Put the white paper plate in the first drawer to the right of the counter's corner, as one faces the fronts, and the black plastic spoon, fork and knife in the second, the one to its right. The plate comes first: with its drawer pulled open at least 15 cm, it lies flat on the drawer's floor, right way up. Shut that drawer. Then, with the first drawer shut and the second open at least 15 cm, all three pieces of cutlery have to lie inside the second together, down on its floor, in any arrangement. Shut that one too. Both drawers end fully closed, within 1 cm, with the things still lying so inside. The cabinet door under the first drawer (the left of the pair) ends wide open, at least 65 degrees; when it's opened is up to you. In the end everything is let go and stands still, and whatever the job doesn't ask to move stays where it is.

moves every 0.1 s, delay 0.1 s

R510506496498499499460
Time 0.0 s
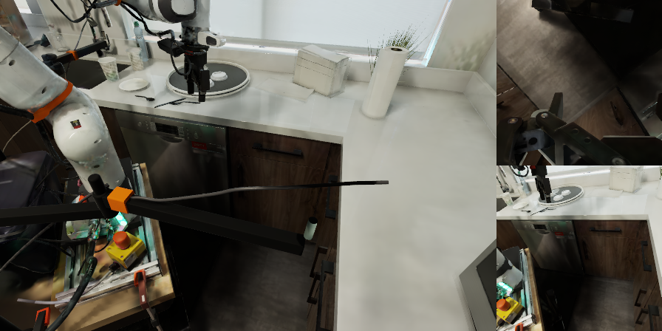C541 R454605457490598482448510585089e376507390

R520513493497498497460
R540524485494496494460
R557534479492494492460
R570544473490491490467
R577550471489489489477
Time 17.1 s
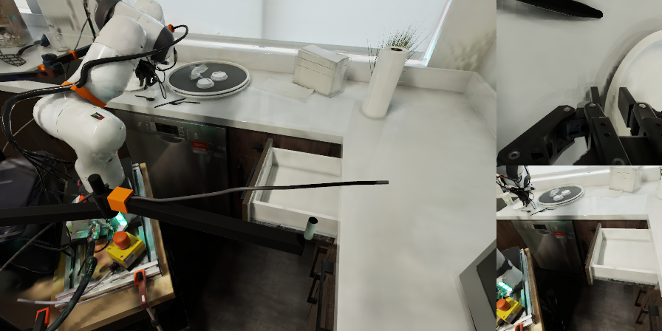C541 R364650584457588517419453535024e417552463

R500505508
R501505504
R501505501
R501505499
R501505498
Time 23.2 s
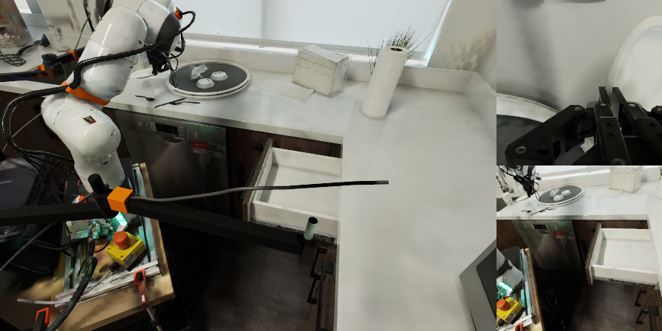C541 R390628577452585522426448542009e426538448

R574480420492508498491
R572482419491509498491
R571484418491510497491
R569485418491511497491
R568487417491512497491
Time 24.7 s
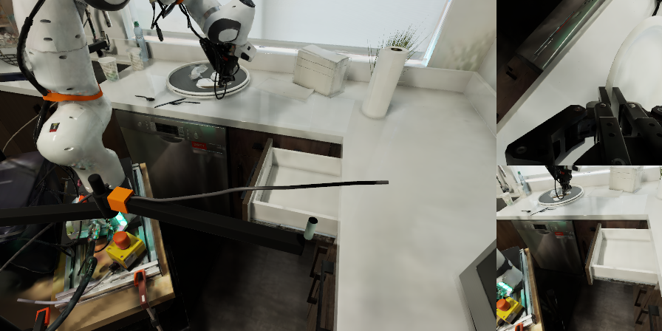C541 R476616507473592528463463585009e417511409

R553506414494527494491
R552508416495529493491
R551510416496530493491
R550511418497531493491
R549513419498531494491
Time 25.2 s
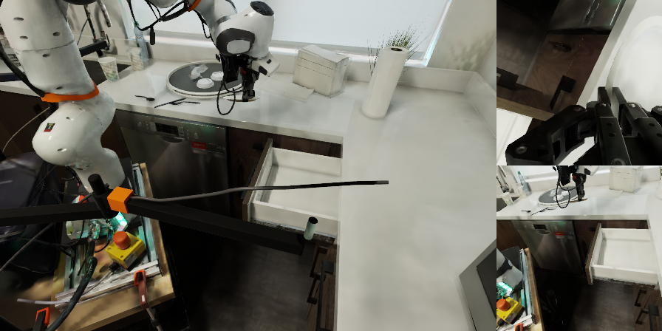C541 R500619479490594532491467594009e412509404

R548514420499531494491
R548516422501531495491
R547518424502530496491
R547521426504530496491
R548527430505528497491
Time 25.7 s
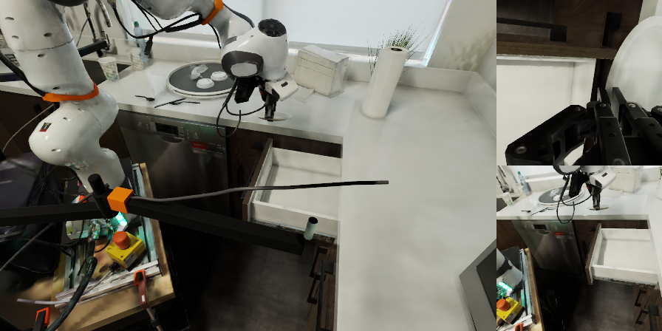C541 R522624451510593535523463590009e415509400

R548532432506528497491
R546540437507525498491
R546545441508523498491
R538552454507517498491
R532556466506513499491
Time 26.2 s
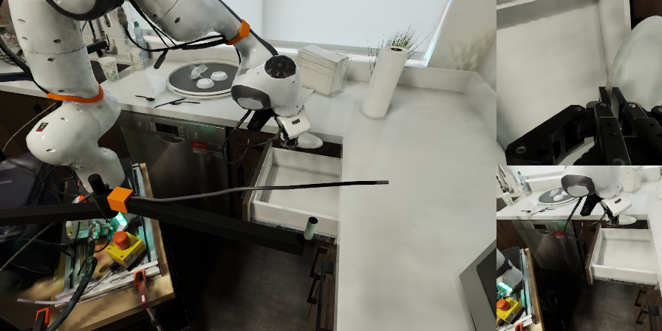C541 R540636427526589537549455575009e428514394

R521565482503508500491
R513571493502504500491
R508573500
R506573503
R506569503
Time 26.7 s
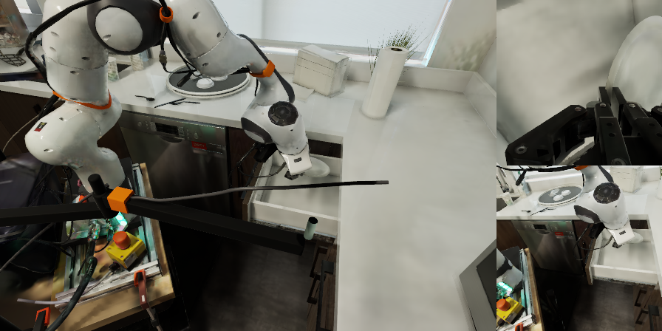C541 R544662422528589537554454570009e445525388

R506564502
R507553501
R507544501
R507529501
R506518502
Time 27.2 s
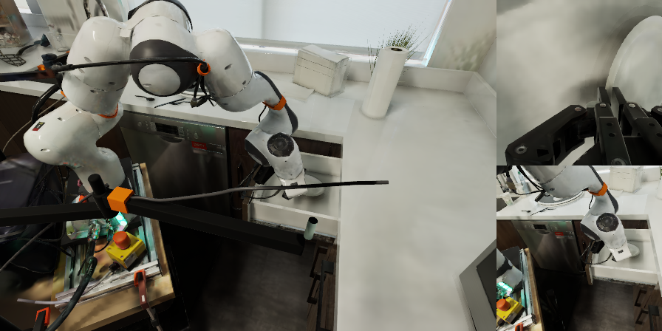C541 R544682422528589537554454570009e457538383

R504510502
R501507502
R499506501
R498506501
R498506501
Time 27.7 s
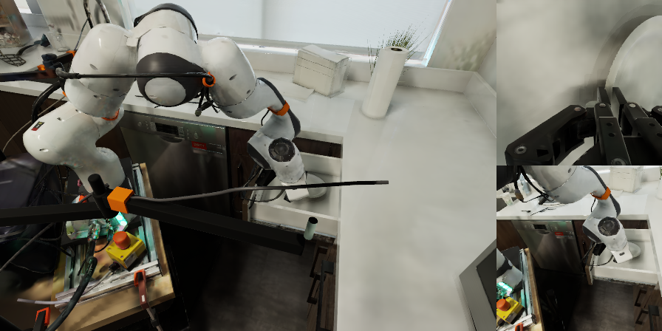C541 R546683422529588537553453570010e459541382

R498506500
R498505500
R498504500
R498504500
R498504500
R498503500500500500526
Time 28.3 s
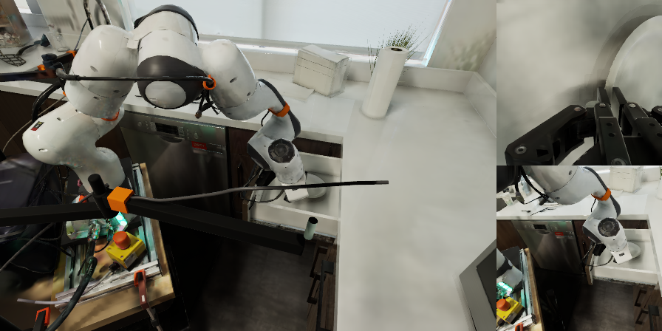C541 R546683422529588538554452570010e459542381

R498502500500500500526
R498502500500500500525
R500498501500500500516
R499482498500499500507
R496467495
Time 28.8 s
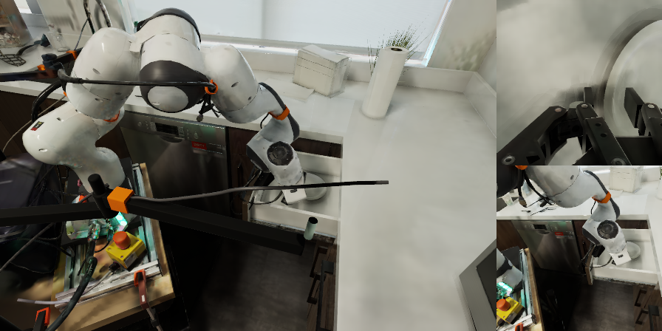C541 R545686422529588537554453570036e459541382

R485446495496496501500
R473428497494494503500
R458420508488489506500
R448419519482486509500
R439428537476481512500
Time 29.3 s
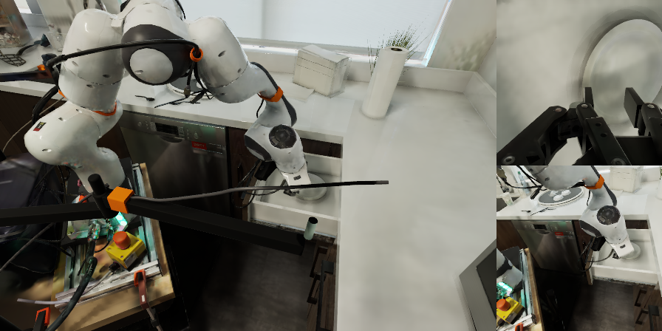C541 R542669423525591533546459579036e449530390

R434439548473479515500
R430454550471476516500
R430466543469475515500
R432480520467475511500
R435489501466475507500
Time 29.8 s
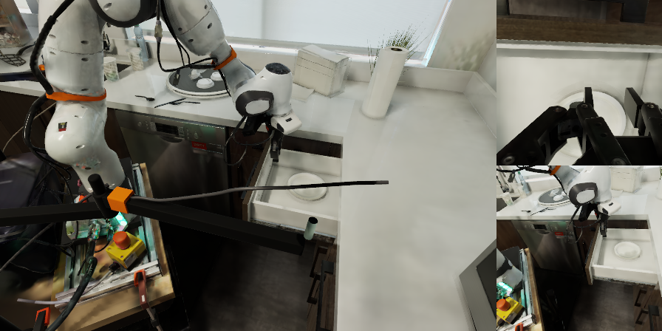C541 R519654445503600503517496598036e432517407

R435500475465475501500
R433507455463475497500
R432515435463476492500
R432518424464477489500
R439523418465479488500
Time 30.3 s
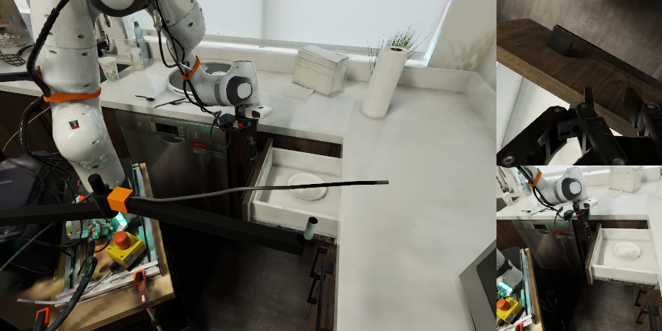C541 R497663434513592462482540590036e427515413

R446527417466481487500
R466532426471484488500
R484538437475487489500
R505537455483492491500
R519535468488496493500
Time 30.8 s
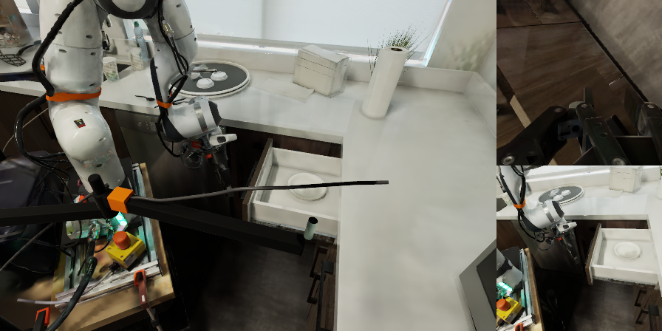C541 R480678409531573439470568566036e430519418

R529520480492498493500
R535507486495499493500
R536496489496499493500
R534490489497499493500
R532488488498499494500
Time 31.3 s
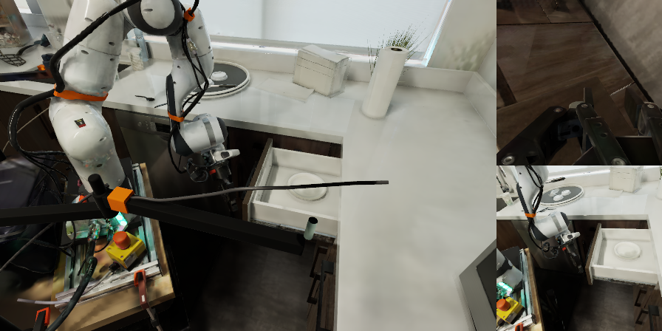C541 R487686405532570436470572563036e439528424

R530489486498499495500
R533490484498499496500
R537491483498499496500
R549492479498499496500
R563491475498498496500
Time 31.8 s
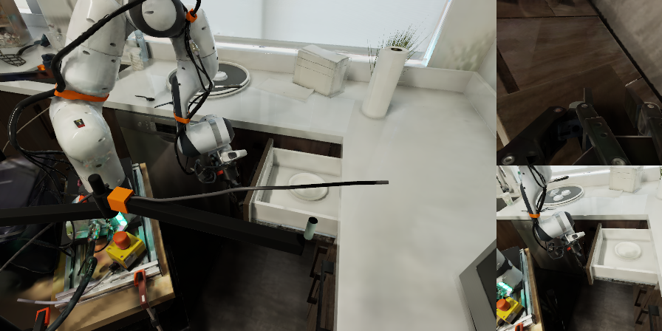C541 R494685403533569435471573563036e442529423

R579491470498498496500
R591491466499498496500
R597492464498498496500
R599492463498498496500
R598492463497498496500
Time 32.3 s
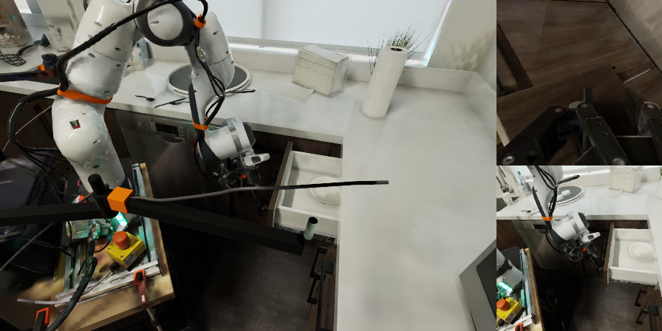C541 R518685396533569436471572563036e449534419

R596492463497498497500
R593492465497499497500
R590493466498500497500
R579493469498500497500
R569493472498500497500
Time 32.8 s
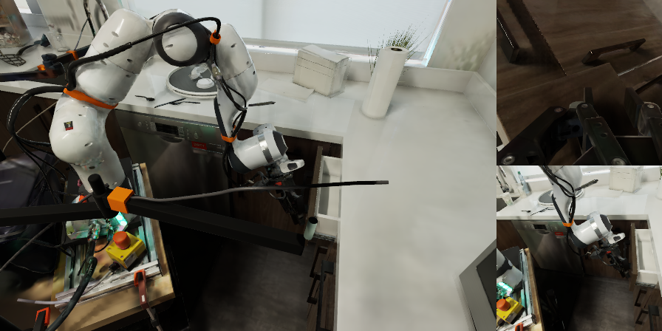C541 R547685387534569436471572563036e458544414

R555493477498500497500
R544493482498500497500
R535492486498500497500
R528491489
R524490490
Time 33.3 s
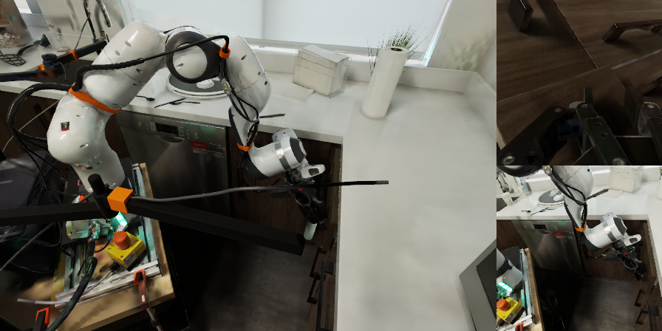C541 R559686382535568436471573562036e463551411

R521489491
R518489492
R515488492
R513488493
R512488493
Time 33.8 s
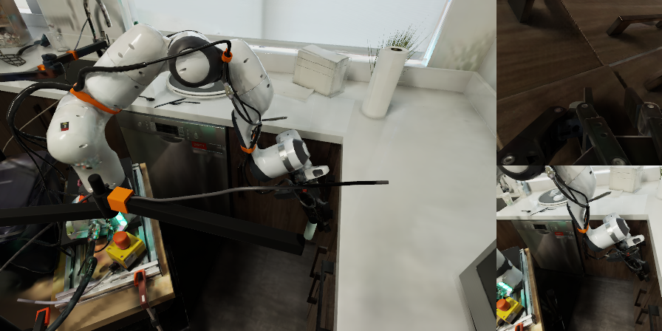C541 R562686382535568436471573562036e464553411

R512488493
R511488493
R511488494
R509489494
R505491496
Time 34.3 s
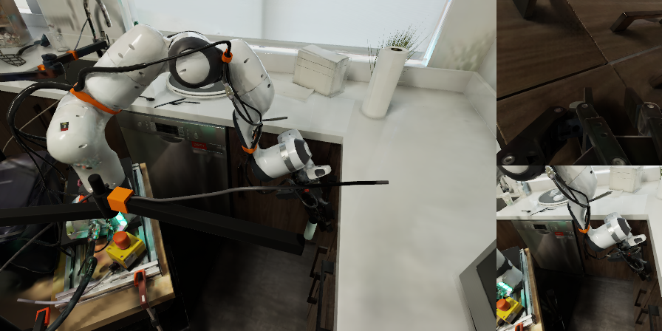C541 R564685381536568436473574562035e464553411

R502494497
R502494497
R491491495498498501500
R479487492497497501500
R460481485494493503500
R442476478492489505500
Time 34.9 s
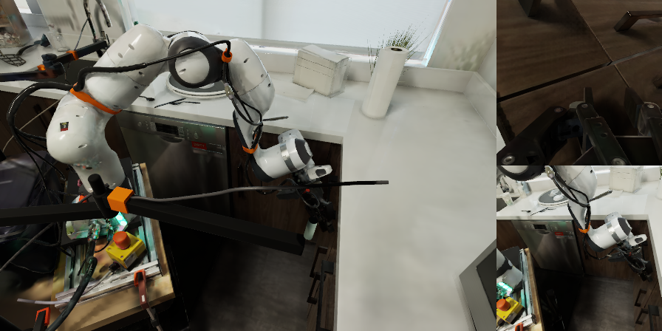C541 R563684379537566435470575559036e463551410

R432473471490486507500
R429471466489485509500
R438472460488483510500
R449474455488483511500
R464483453489485510500
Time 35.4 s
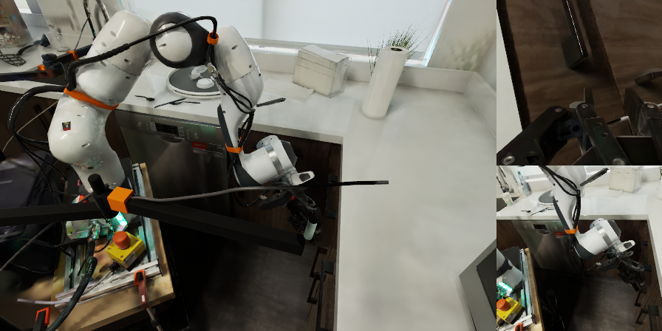C541 R547677362544559432451579537036e458542409

R476491454490486509500
R487501458493489508500
R495509462495491506500
R502517465497494505500
R509523468498495503500
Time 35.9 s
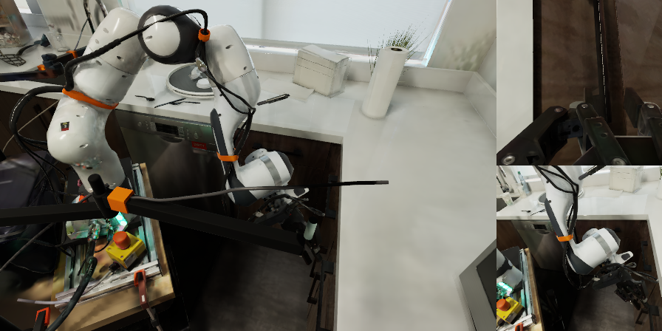C541 R544675344547555431440577522036e459541404

R513525474499496502500
R514525479500497501500
R509519489
R505513497
R501508503
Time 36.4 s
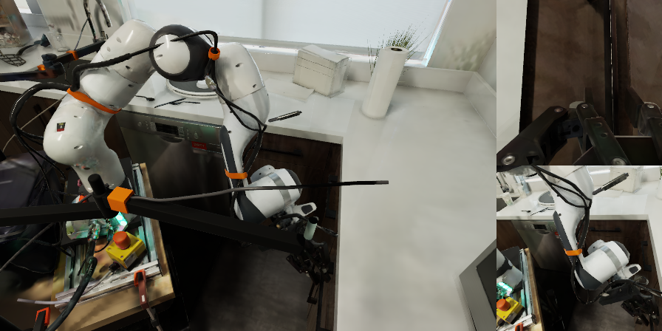C541 R549681335547555431438577518036e463547400

R499505506
R497504506
R497503505
R497502503
R496501502
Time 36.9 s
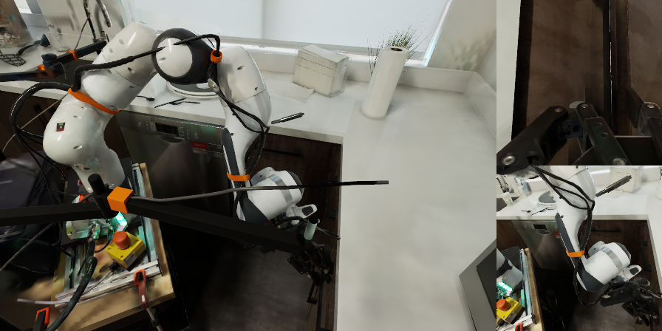C541 R550682336549555432438577518036e464549400

R496501502
R497500501
R498499501
R499498500
R499498500
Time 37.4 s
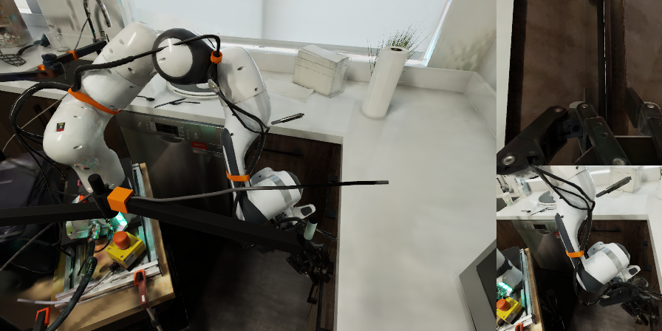C541 R549683336548556433438576519036e464549400

R499498500
R500498500
R500497500
R500497500
R500497500
R500497500
R500497500
R500498500
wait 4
R499499499499500500465
R499499499499500500465
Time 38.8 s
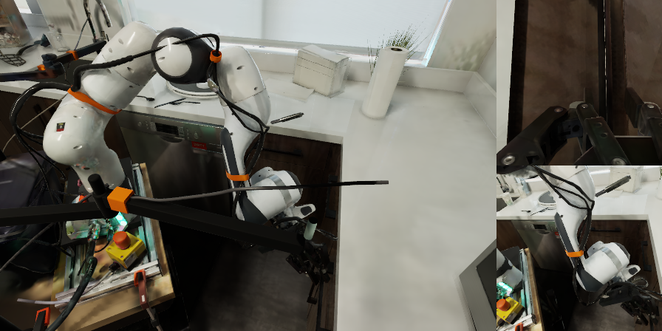C541 R549682336548556433439576519033e464548400

R499499499499500500468
R500499500500500500478
R488500504500500501486
R477500508500500501486
R456501515500500501486
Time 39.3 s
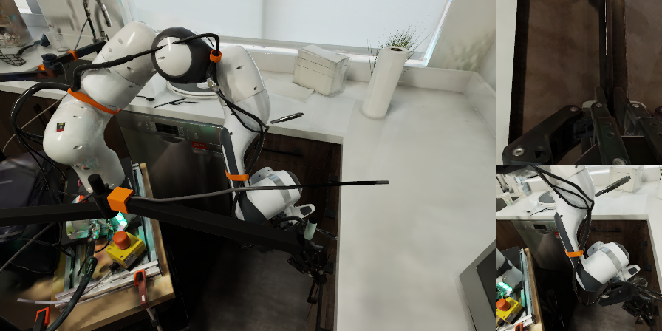C541 R548682336548555432439577519015e463547401

R439501521
R425501526
R417501529
R414501530
R414500530
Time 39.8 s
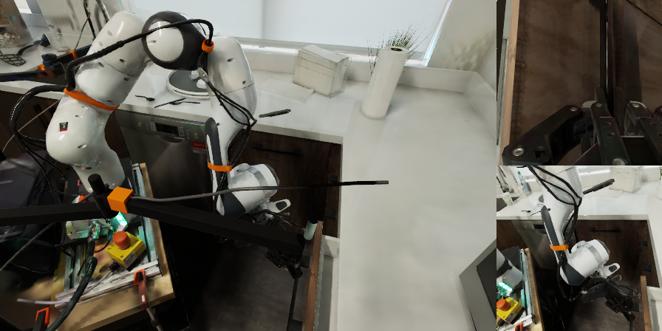C541 R526682343549554431439577517015e458540404

R415500529
R416500529
R420500528
R423500527
R436499522
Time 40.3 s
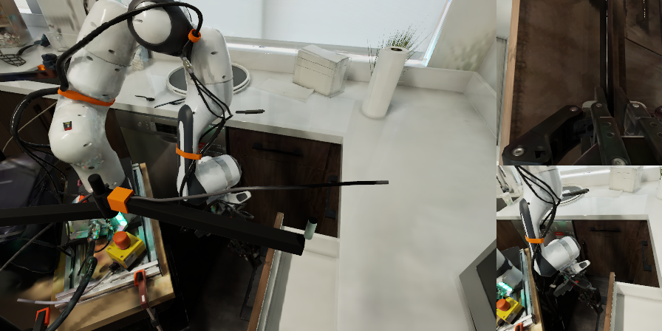C541 R498683352549554431439577517015e451532408

R449499518
R469499511
R485498505
R496498502
hold
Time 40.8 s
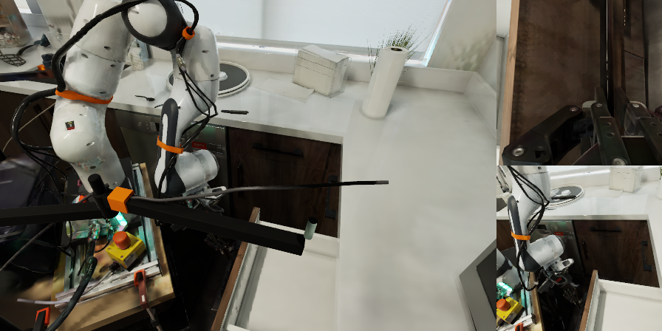C541 R485683356548555432438576518015e448529410

R502498500
R502498500
R502498500
R502498500
R502498500501501499516
R502498500501501499516
R502498500501501499516
R500500499501501500508
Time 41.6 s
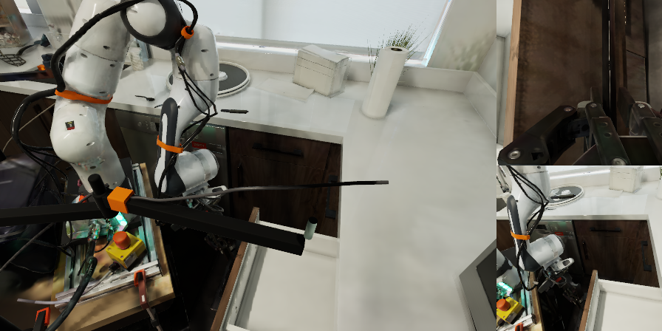C541 R486682357549555433439577518031e447529410

R496503498
R495504497
R496505497
R498504497
R499504498
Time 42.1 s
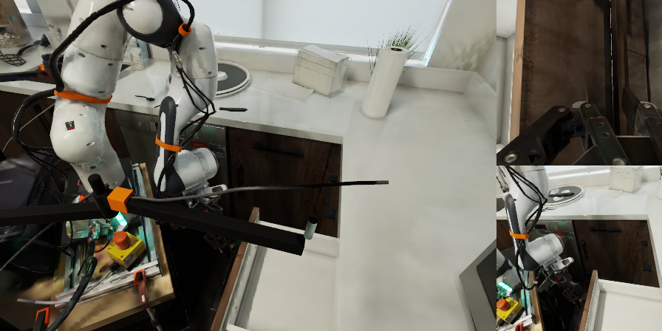C541 R485681356549556433439577519031e446528409

R500504498
R501504499
R496497509
R492490518
R491479540499503501500
